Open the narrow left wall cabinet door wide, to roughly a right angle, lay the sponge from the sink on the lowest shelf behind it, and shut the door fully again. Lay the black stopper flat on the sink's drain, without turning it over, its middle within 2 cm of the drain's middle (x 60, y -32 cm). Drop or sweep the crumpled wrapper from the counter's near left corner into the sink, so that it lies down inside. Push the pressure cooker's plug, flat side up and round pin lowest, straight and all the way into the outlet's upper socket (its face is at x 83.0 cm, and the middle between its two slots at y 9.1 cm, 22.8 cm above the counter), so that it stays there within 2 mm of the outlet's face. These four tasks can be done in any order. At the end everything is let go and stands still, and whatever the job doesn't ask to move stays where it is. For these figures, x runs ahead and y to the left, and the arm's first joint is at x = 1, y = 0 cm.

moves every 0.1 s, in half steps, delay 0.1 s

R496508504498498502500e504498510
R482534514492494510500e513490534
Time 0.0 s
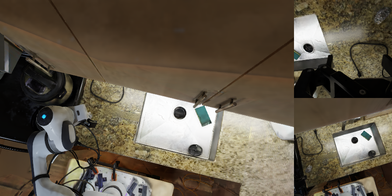C580 R424812280524597507413518545083e432742158

R463572529483486520500e526482573
R441618543471480533500e539478619
R423660552463476541500e546480665
R413696554457474547500e545492701
R405720546453476547500e536512721
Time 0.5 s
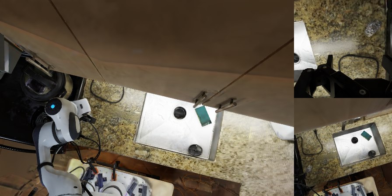C580 R417828284511599496407511535083e436740172

R407732532453480545500e520534728
R414728518455484537500e503552718
R428708506461488531500e491564690
R442670501471490523500e488564652
R458616503480494516500e489550604
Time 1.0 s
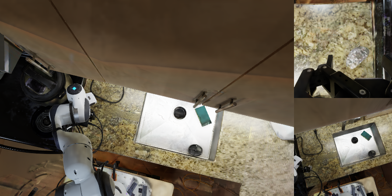C580 R403870285490594468403497524083e439745206

R472558509490496510500e491530556
R482516512498498508500
R488494514502500506500
R492486510
R494488506
